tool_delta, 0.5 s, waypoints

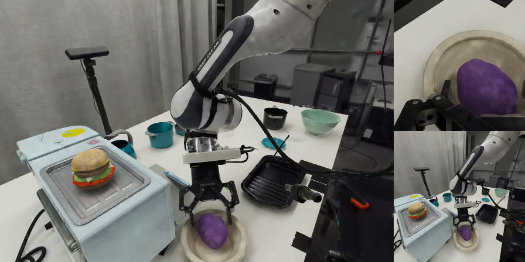R 25 445 349, 9 70 -71, -99 0 -13, 88. Camera 488, -1 46 89, 100 3 0

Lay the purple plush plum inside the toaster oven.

R500500500500500500461
